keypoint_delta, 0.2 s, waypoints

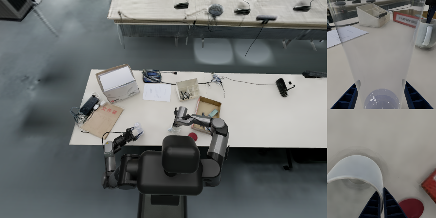R 170 1200 349, 9 100 3, 92 -10 38, 4. L -199 1196 309, 76 22 61, 63 0 -78, 62. Camera 1285, 1 92 39, 100 -1 0

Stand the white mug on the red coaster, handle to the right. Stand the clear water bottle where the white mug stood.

R501466499502500503494501500 L501476501475500531526500467
